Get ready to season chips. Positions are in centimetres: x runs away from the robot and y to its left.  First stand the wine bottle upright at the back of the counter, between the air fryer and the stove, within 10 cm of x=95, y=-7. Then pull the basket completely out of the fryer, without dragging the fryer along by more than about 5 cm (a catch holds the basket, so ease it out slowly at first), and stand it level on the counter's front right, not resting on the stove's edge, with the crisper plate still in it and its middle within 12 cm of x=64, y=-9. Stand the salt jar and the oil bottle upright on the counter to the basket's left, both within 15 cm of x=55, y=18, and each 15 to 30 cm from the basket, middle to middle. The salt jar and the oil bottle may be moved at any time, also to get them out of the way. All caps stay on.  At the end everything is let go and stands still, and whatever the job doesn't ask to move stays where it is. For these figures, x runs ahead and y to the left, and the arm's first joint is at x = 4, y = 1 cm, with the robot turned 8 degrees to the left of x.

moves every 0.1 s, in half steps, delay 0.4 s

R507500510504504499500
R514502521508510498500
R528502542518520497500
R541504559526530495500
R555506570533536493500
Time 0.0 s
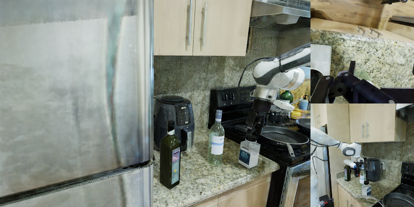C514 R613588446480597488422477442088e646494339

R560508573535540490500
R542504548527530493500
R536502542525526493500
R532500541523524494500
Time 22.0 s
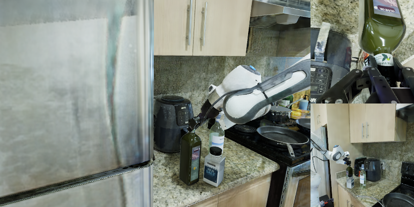C514 R541579444457580543429500430029e643494337

R503512495
R503512495
R502512493
R502512493
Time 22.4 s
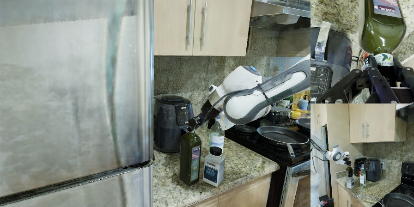C514 R541579444457579544429500430029e643494337

R502512493
R502512493
R502512493
R502512493
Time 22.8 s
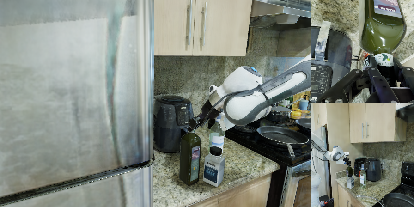C514 R541579444456578544429500430029e643494336

R503512495
R503512495
R503512495
R503512495
R503512497
R503512497498500499540
R503512497498500499540
R503512497498500499540
R501500502500500500540
R502474501501500502540
R509458495501500502532
R529432484501502502523
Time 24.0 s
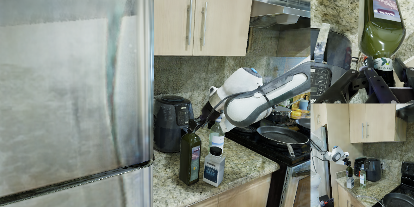C514 R542582443458580543429501429047e644494336

R548408470501502502514
R570410489501510504505
R584420510503516503500
R588442525503518503500
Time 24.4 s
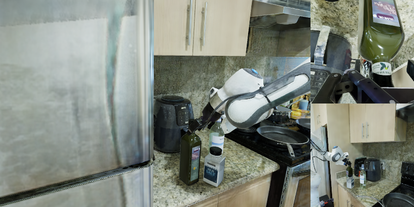C514 R543581442458580543429501429078e645495334

R586468542501522502500
R584486556500522500500
R582494562500522500500
R581498569500524500500
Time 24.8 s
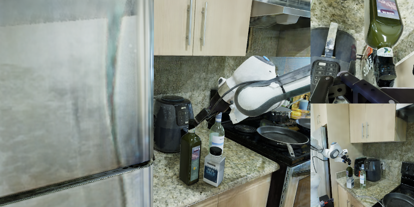C514 R552568441459578546426501433088e651499324

R580496571500524500500
R577496574502524499500
R573496577502524499500
R567492579502524501500
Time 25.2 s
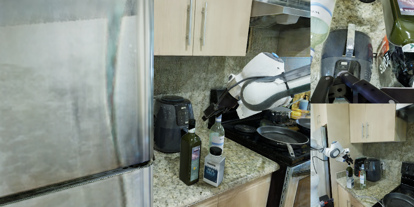C514 R564567449464578551419500442088e651500320

R559490577502522501500
R542488563502518501500
R534486557502516501500
R529486552503514503500
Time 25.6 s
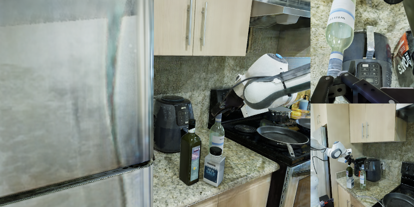C514 R574568456469579554413500450088e648500320

R526486549503514503500
R525486547503512503500
R522486542502512501500
R516486537502510501500
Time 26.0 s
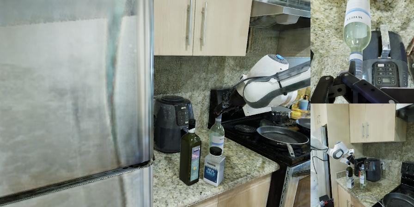C514 R581569463473579556410501456088e644498322

R514484536502510501500
R514484536502510501500
R516484537502510501500
R514486536502508501500
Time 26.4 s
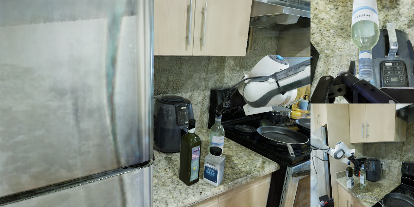C514 R585569466476578557408500460088e643497323

R510486530502508501500
R507486527503506503500
R505486526503506503500
R504486524503506503500
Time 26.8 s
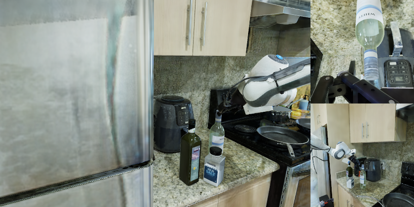C514 R587569468477578558407500462088e642497324

R502486522502506501500
R501488518
R502492514
R502496508
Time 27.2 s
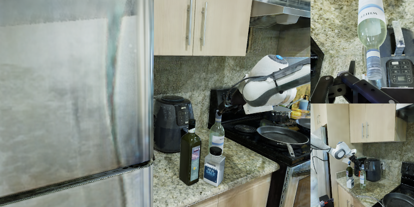C514 R587569469477578558407500463088e641497325

hold
hold
hold
hold
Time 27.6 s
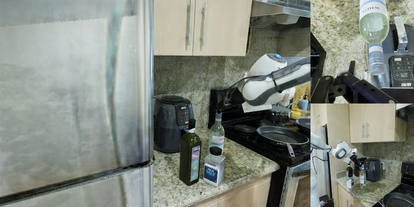C514 R587567471478578559406500465088e641496326

R496510507500498500495
R492522517500498500495
R486540531500498500488
R481554545500498500492
R477562552500498500487
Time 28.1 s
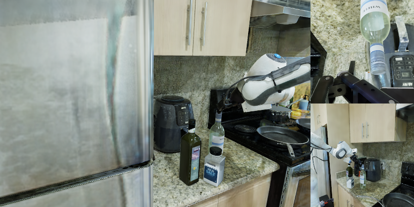C514 R587567472478578559406500465087e640496328

R476560554500498500493
R481544543498498499495
R482532534
R485520527
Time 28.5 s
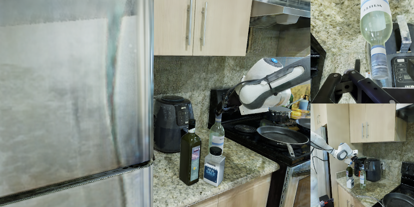C514 R586573476478577560406500465073e638494334

R488510518
R492506510
R493502504502498499460
R494500502502498499460
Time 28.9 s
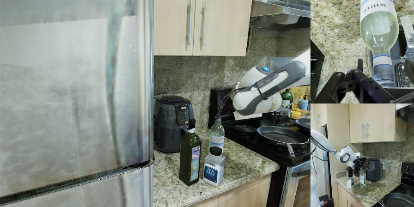C514 R584579482478578559406500465067e635492343

R496498499500498500460
R496500499500498500460
R496500499500498500460
R496500499500498500465
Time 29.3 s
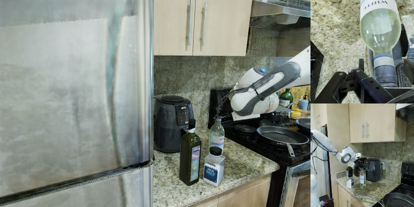C514 R583580483478578559406500465055e634492345

R496500499500498500471
R496500499500498500471
R496488499500498500471
R496476499
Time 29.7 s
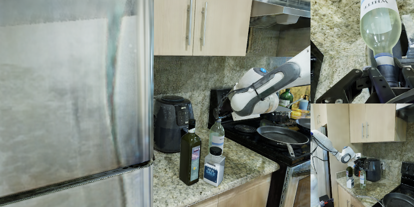C514 R583580483478578559406500465030e634492346

R498460499
R500442500
R502442501
R504442501
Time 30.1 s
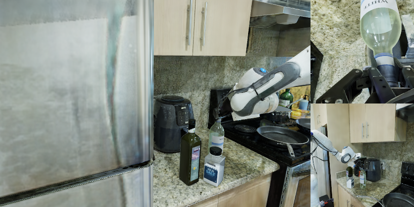C514 R583580483478578559406500465030e634492346

R504450499
R506456498
R505460496
R506460498
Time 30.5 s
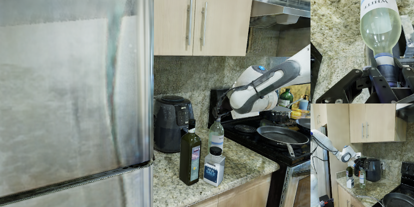C514 R582579483478579558407500464030e634492345

R506462498
R506472498
R504486499
hold
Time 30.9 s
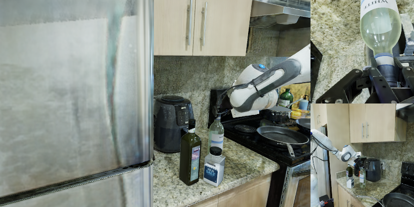C514 R582577483478578558407500464030e635492344

R500506500
R498510501
R499508502
R499508502
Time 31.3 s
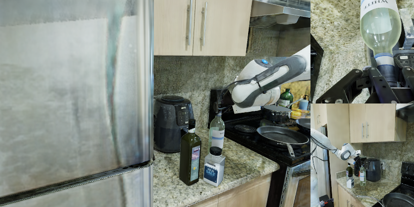C514 R583572483478577559407500464030e636492341

R499508502
R500506516
R502504529500502500490
R504500559502504501490
R506494588502506501490
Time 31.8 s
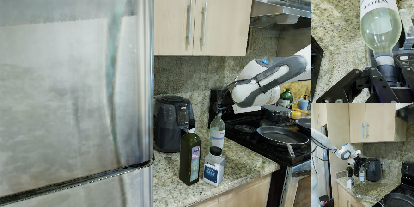C514 R583572483478578559407500464030e636492341

R504492582
R505494594504506501490
R505496602504506501490
R506494610504506501490
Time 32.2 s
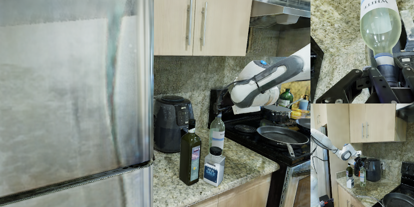C514 R584574486478578558406500466030e635492345

R506494619504506499490
R507494623504506499490
R506496625504506499490
R507498625502506499490
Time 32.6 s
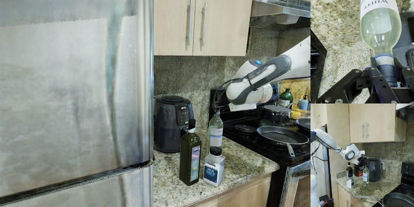C514 R585574497480578559405499468030e632492355

R507500623502506499490
R507500623500506500490
R506500621500506500490
R506498621500506500490
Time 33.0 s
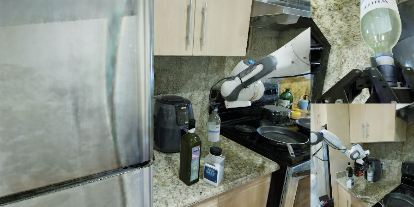C514 R587573512482578560404500471030e628493367

R506498621500506500490
R506498621500506500490
R508500620500506500490
R509500622500506500490
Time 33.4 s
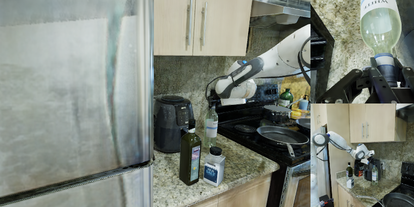C514 R588574527483577561404500474030e625496379

R509502622500506500490
R508502618500506500490
R507502608500506500490
R506502588
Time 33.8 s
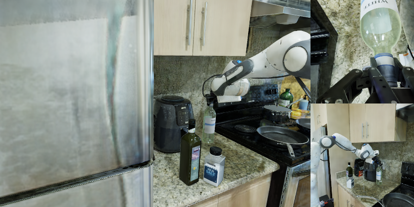C514 R589573542485577562403500476030e622502391

R505514569
R502522553
R503526543498504501490
R503526534
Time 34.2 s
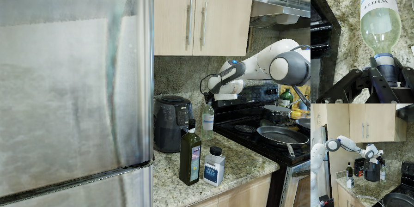C514 R590574554486577562402500478030e620508400

R506522529
R506518523
R507518519
R506518515
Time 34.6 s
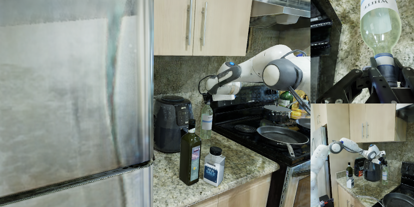C514 R590576560487577562402501479030e619512406

R506518513
R505514511
R507510510
R507510510
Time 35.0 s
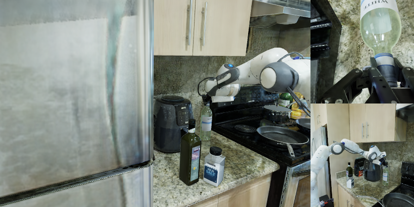C514 R590580562487578562402501479030e618515408

R507510510
R505510511
R505510511
R505510509
R504510507
R504510505
R501510502
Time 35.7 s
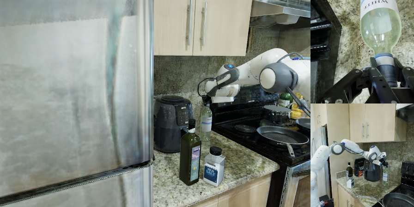C514 R591580562487578562402500479030e618515408

R500510500
R499510498
R499510496
R499510496
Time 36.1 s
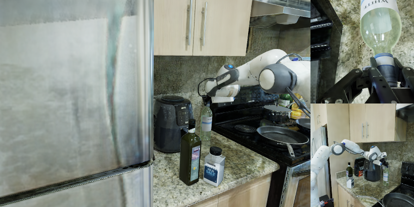C514 R591580564488577562402500480030e618516409

R499510496
R499510496
R499510496
R499510496
R499510496
R499510496
R498510494498500501540
R498510494498500501540
R498510494498500501540
R501500496500500500540
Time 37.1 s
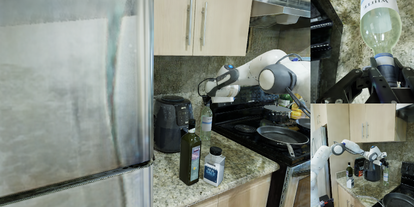C514 R591580564488577562402500480030e618516409

R505474486502500499540
R508454475502500499532
R509430443499500498522
R511412414498498499514
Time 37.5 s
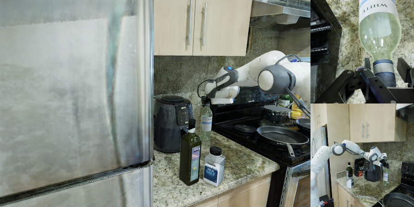C514 R591584564487578561402500480056e618517410

R504430389491496496505
R493458371483492492500
R487486364479490491500
R480512369476488490500
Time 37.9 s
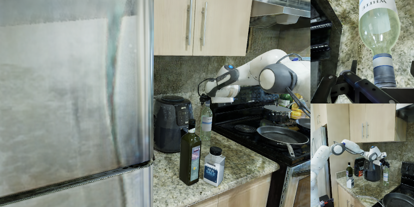C514 R591579563487577563402499480086e618515408

R478526375476488490500
R475532380476486490500
R483522409483490492500
R478516413485490492500
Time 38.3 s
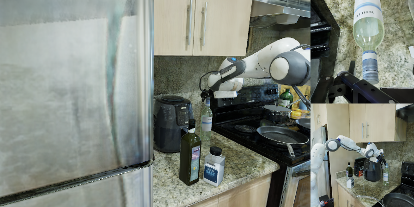C514 R589572550486580558403500477088e620506398

R474516412485490492500
R465518402483488490500
R474510420486492494500
R469508419486492494500
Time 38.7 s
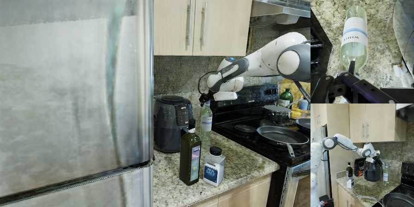C514 R584577537485585550404500472088e620502391

R467510418486492494500
R459514412483492492500
R470506427488494493500
R467506426488494493500
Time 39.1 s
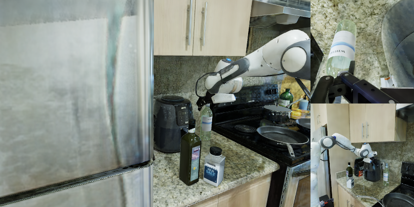C514 R577582526485589543406500467088e620500387

R465506425488494493500
R458510416485494492500
R469504432488496493500
R466504430488496493500
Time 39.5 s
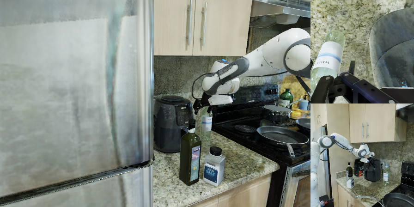C514 R570585519485591538407500463088e619499385

R466506430488494493500
R464506429488494493500
R473502439490496494500
R478500444492496494500
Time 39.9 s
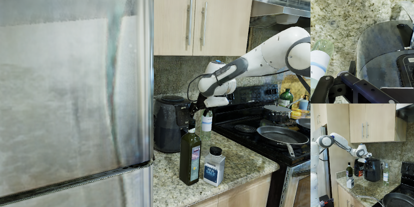C514 R562588509486594532408500460088e618499383

R484498450492498494500
R488496456494498493500
R491496459494498493500
R494494462495498495500
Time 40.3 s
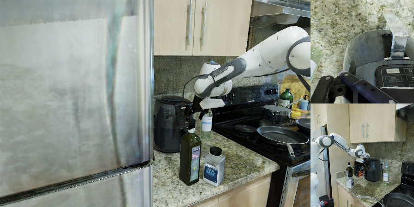C514 R555591502486595527410499457088e617498382

R499492467495500495500
R502492470495500495500
R502490470496500495500
R500490471496498495500
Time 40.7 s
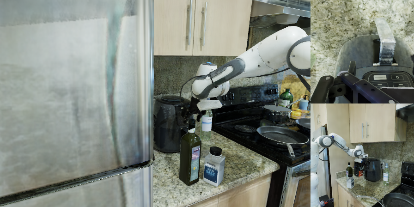C514 R551592498487596524410499456088e616498381

R498490469496498495500
R503490474
R508488477
R512488482
